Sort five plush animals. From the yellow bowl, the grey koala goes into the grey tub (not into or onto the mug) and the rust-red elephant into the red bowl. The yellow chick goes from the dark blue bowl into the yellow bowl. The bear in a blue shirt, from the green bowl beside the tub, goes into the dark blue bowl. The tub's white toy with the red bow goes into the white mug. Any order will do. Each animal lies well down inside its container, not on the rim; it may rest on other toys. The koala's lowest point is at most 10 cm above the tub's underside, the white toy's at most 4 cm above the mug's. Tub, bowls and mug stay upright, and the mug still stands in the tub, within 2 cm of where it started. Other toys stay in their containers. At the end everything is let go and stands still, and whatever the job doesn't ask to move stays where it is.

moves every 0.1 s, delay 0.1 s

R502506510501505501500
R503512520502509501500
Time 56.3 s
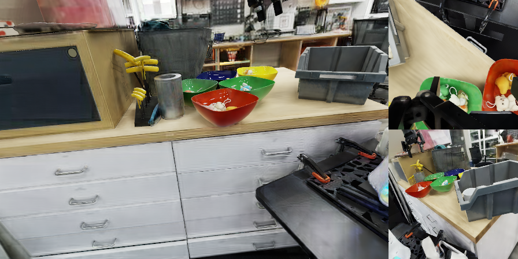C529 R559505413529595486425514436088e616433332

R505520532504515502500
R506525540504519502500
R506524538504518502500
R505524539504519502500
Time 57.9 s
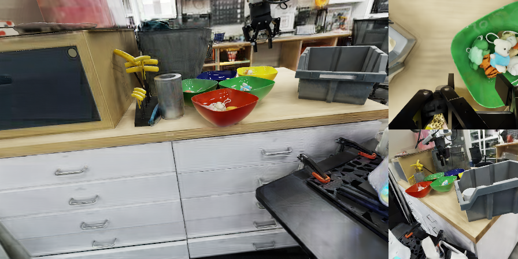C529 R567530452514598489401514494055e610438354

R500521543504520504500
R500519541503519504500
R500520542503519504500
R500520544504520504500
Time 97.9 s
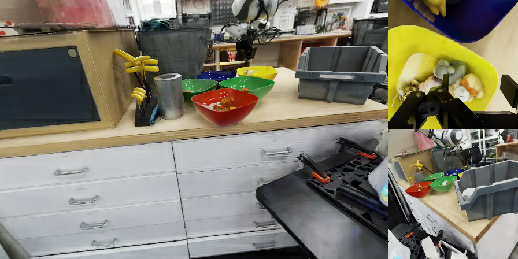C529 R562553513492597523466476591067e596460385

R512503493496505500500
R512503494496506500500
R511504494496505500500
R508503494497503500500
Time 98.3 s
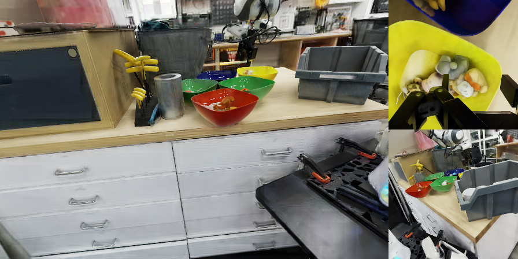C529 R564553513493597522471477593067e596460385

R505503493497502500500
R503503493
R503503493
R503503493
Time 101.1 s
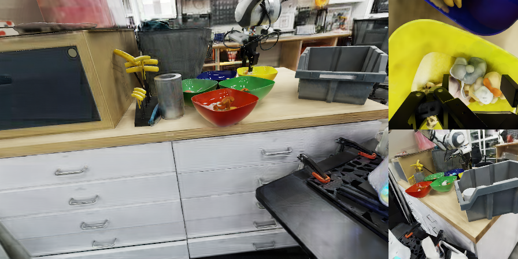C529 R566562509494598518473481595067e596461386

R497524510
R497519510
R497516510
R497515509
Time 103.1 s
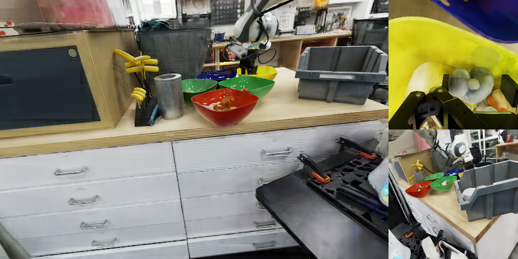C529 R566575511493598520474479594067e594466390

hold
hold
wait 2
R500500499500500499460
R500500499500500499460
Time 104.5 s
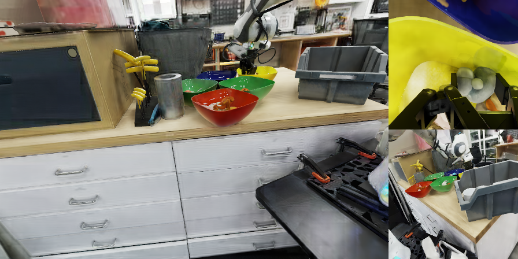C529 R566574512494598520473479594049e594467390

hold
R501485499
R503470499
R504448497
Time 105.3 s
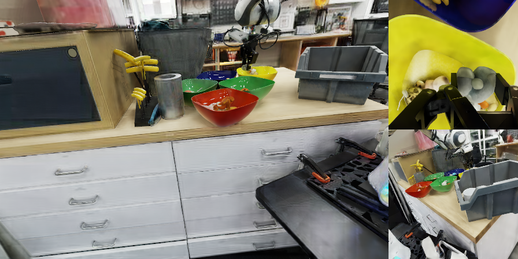C529 R566556513492598520474479594049e596462387

R505481492
R505495494
R504501495
R504501495
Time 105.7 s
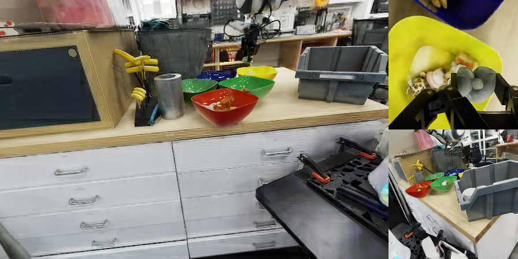C529 R566549512492598519474479594049e598458384

R504501495
R503501495
R503500496
R502498497
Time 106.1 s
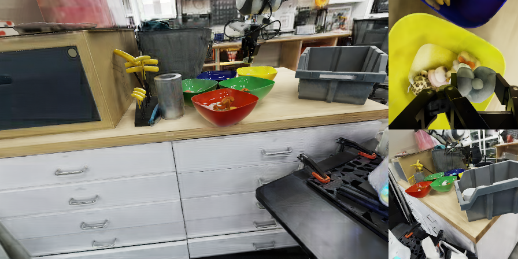C529 R567549511493598519472480594049e598458384

R501497498
R500496498
R500497499
hold
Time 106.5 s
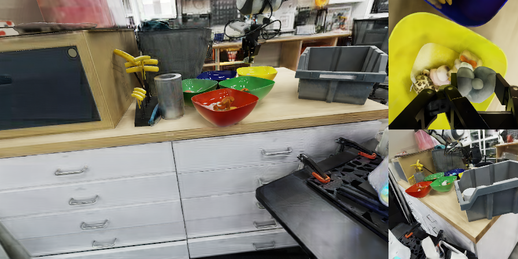C529 R568549510494598519473480594049e598458384

hold
R499501502
R499501502
R499501502
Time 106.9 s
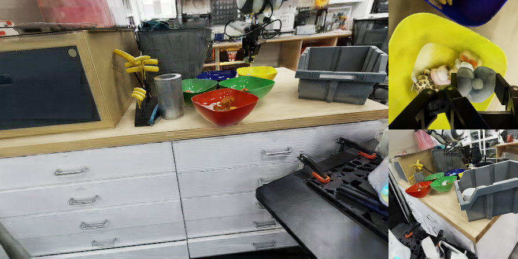C529 R568548510494598519473480594049e598457383

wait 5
R510498497500495499490
R521494492499490499490
R533489487499485498490
R542484482498482498490
R542481479498481499490
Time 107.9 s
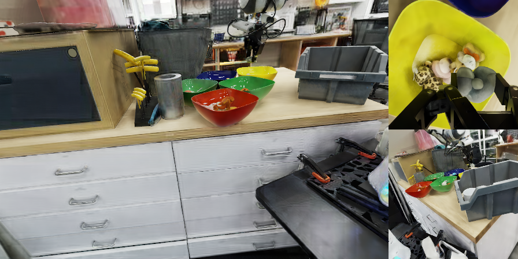C529 R571548510494598519468480593049e599456383

R541479475497480499490
R540479471496480499490
R539479470495480499490
R527484475496484500490
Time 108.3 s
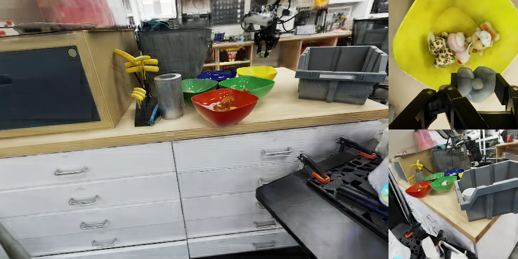C529 R586543506494598517451482585049e606451378

R527484475496484500490
R529484475496482500490
R532483475496481499490
R537480474496480499490
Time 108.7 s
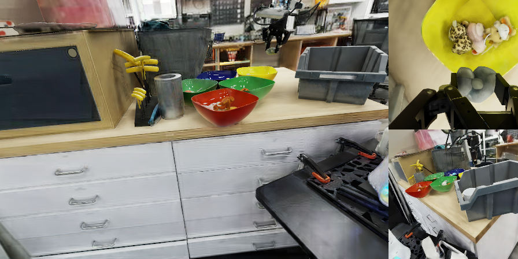C529 R596538501493599514440485578049e610447374

R539478473496479499490
R538478474496479499490
R538478474496479499490
R538478474496479499490
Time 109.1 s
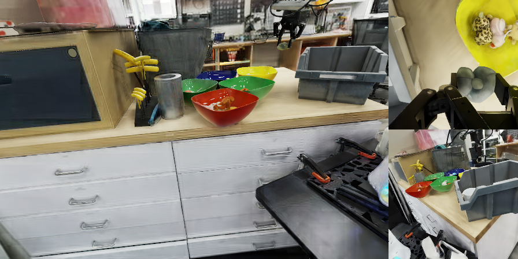C529 R608533496493599511427488567049e614444371

R537480475496479499490
R538480475497479499490
R539479475497479499490
R538480475497479499490
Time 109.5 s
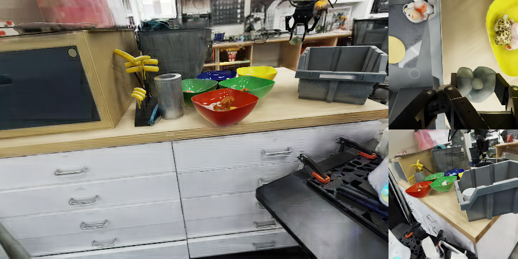C529 R620527491493600507416491553049e618442367

R539479475496479499490
R539479475496479499490
R538479477496479499490
R539478478497479499490
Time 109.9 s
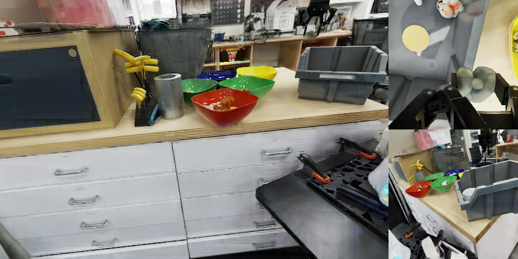C529 R632522485494600503407494537049e621441364

R539477480497479499490
R538477481497479499490
R540482481497477498490
R541487481496475498490
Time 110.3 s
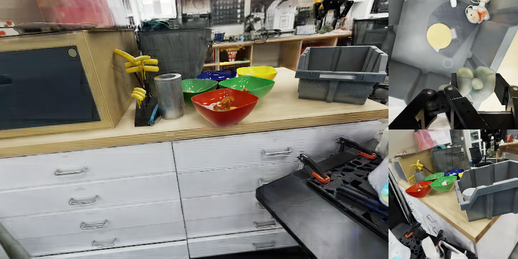C529 R644517479496600500402496520049e624439361

R531492485497480499490
R528504487497479499490
R527514487496476498490
R524528488496475498490
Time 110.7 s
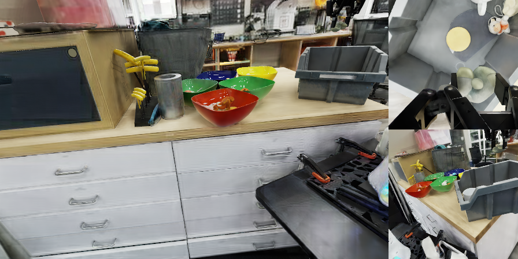C529 R654517475499600498400499501049e625439360

R522538490496476498490
R518540494497478499490
R516543496498479499490
R516544497499479498490
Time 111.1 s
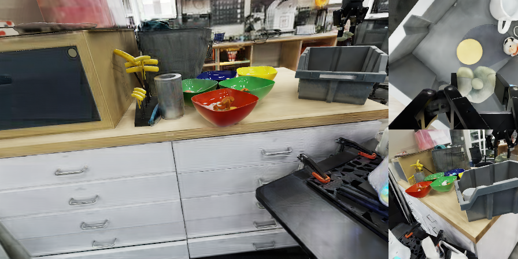C529 R660527471502600493402500480049e626440361

R515543497499480498490
R515543497499479498490
R515544497498479499490
R516542497498480499490
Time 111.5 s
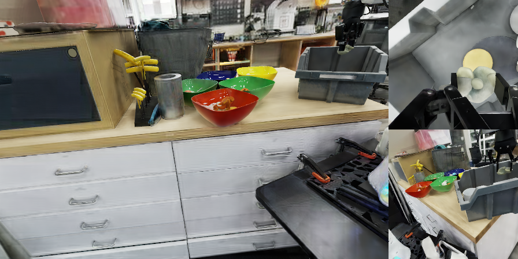C529 R663541470505600492407502463049e626441364

R516543497498480499490
R516544498499479499490
R515542498499480499490
R513538499499483499490
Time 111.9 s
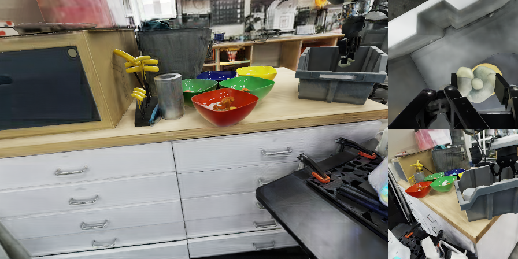C529 R667554468508599491415502447049e627443368

R510531500499486499490
R508525501500489500490
R506518502500491500490
R506514502500493501490
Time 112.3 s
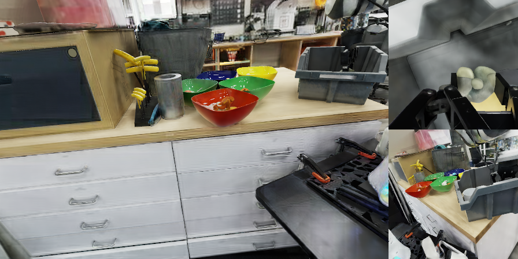C529 R670564467511599491421503438049e627445371

R505512502500495501490
R505511502501496501490
R504511503501497501490
R503511503501497501490
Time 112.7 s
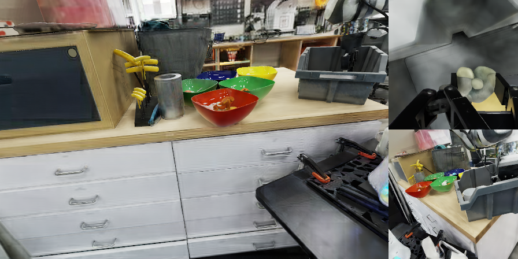C529 R671568466511599491423503436049e628446373

R503511503501497501490
R503509503501497501490
R503506503501497501518
R502503503500497501518
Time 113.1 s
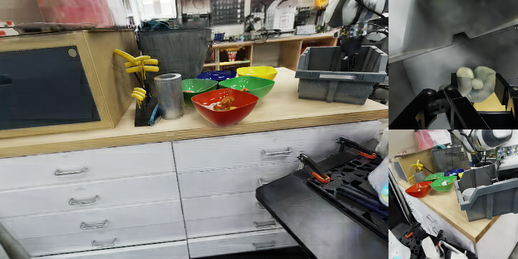C529 R671570466512599491423503436049e628447374

R502501503500497501518
R502501503500497501512
R502501503500497501500
R503500503
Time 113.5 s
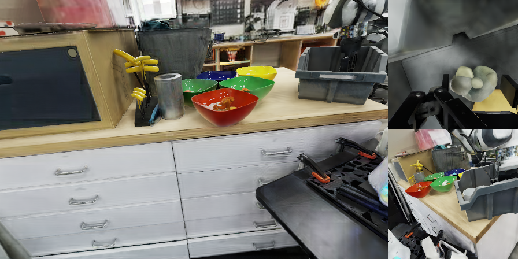C529 R671571466512599491423503436067e628447374

R502500504
R502500504
R500500504
R500500503
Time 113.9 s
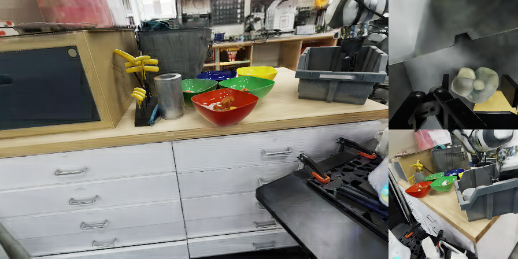C529 R672571466511599491425503434067e628447374

R500500502
hold
hold
hold
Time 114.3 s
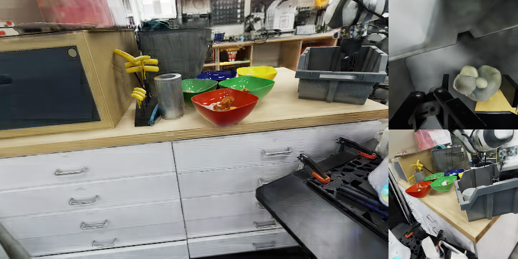C529 R672571467512599491425503434067e628447375

hold
hold
hold
hold
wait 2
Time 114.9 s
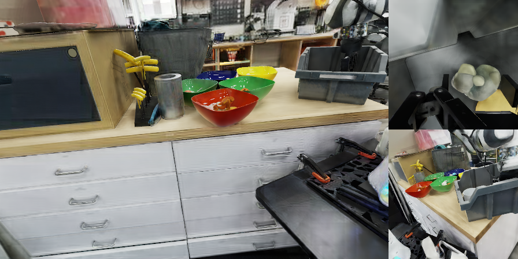C529 R672571467512599491425503434067e628447375

hold
hold
R497487500
R495474500
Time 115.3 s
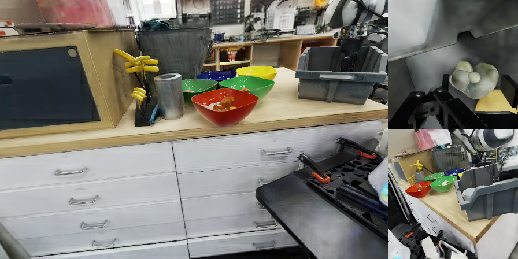C529 R672571467511599491425503434067e628447374

R488456499502497506500
R480443497503493510500
R468447493504491514482
R460457489505490515482
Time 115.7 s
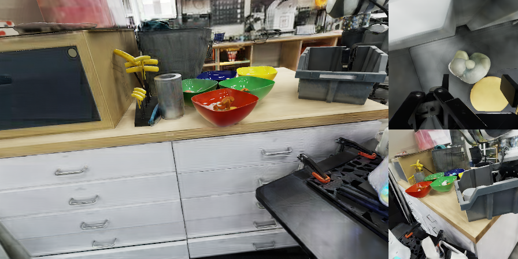C529 R669561469506600493427499432065e628445371

R460471487504491513485
R457486483503491511495
R453495481503492510500
R451499480503493510500
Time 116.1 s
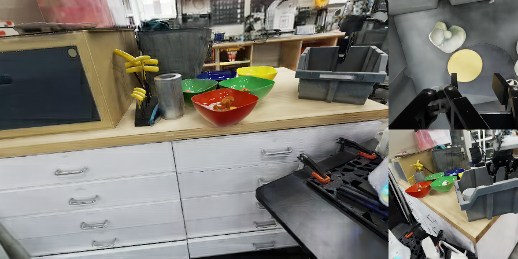C529 R659551468494600497433494426048e628441364

R453501481503493510500
R458502482503493509500
R464502484504494507500
R470503486503495506500
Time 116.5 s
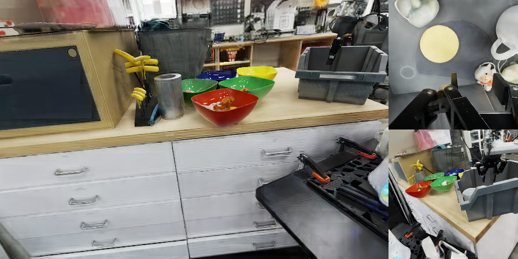C529 R644552465482598498440487421048e627439360

R476502488504496504500
R484501491503498502500
R487502492503498502500
R488502492503498502500
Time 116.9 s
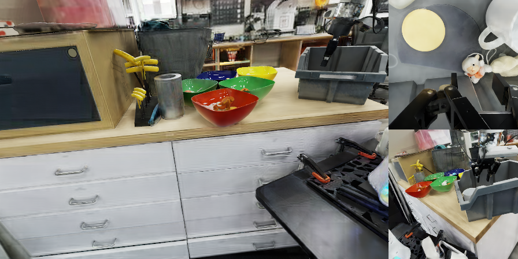C529 R637553463477597498444485418048e626439358

R488503492503498502500
R489504493503498502500
R488503493503498502500
R488503493503498502500
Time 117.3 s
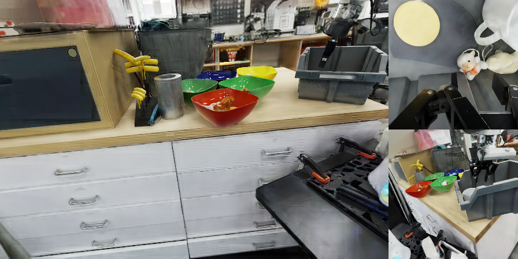C529 R634553462474596498446484417048e626438358

R490503494503498501500
R494502494503499500500
R496501494
R497500495
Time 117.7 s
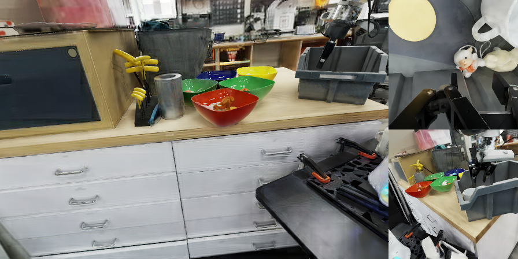C529 R632554462472596499448484416048e626438358

R497500495
R497500495
R498500495
R498500496
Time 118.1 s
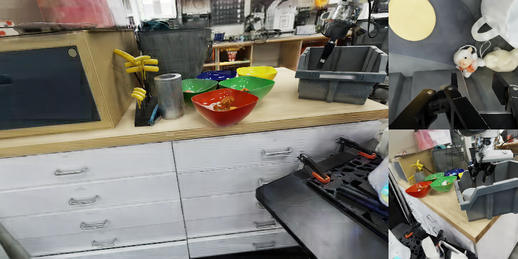C529 R632554461472596500448485416048e626438357

R500499497
hold
hold
hold
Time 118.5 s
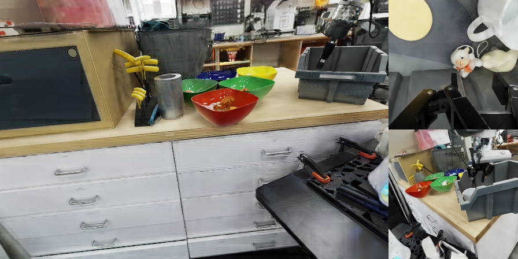C529 R631554460472596501448486416048e625437355

R501501502
R501501502
R501501502
R501501502
R501501502
R501501502
R499512503
R497522505
R494532506
R493535506
R493533505
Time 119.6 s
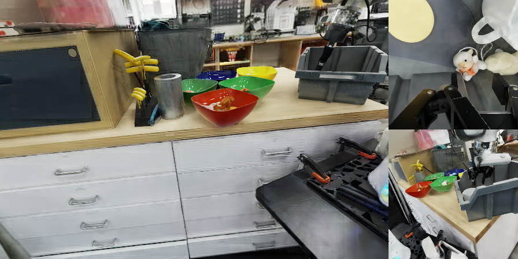C529 R631559461473596501448486416048e625438358

R494527504
R494519503
R494515503
R494512502
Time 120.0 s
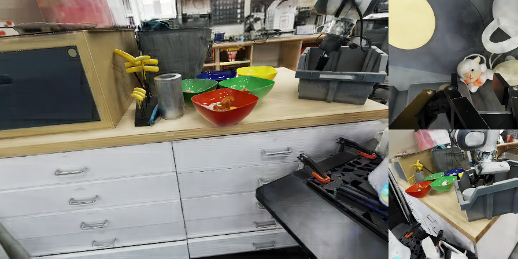C529 R630567462473596500448486416049e625440363

R495511502
R495511502
R495511501
R494511501
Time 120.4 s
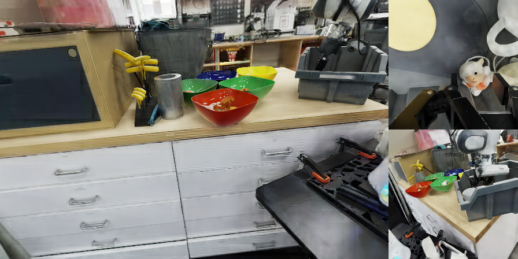C529 R629569463473596501448486416049e625441365

R495509501
R495506501
R496504500
R496502500
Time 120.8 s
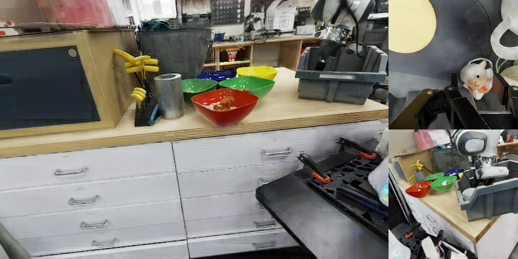C529 R629572463473596500448486416049e625442366

R496502500
R496502500
R497502500
R499501500
hold
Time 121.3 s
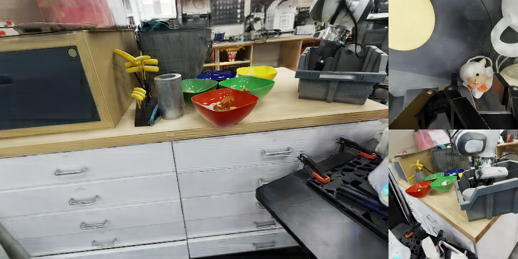C529 R628572463473596501448486416049e624442366

hold
hold
hold
hold
hold
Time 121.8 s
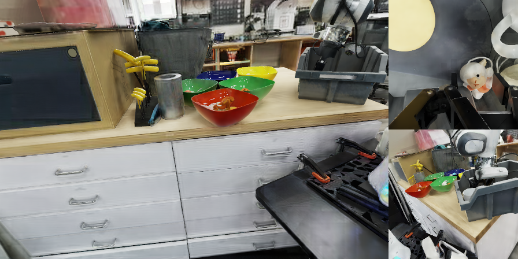C529 R628572463472596501448486416049e625442366

hold
R499500500500500500460
R499500500500500500460
R500500500500500500460
